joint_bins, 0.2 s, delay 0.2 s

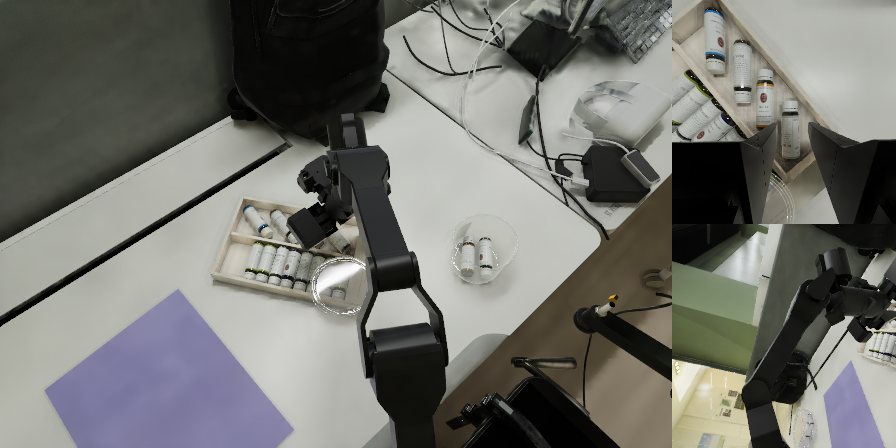R joints -33 146 128 -55 -9 -29, 488 -281 73, 34 -3 -94, -5 -100 1, 29. Camera 155 2 772, 39 -34 -85, -66 -75 0

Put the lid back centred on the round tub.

129 121 114 139 130 145 93
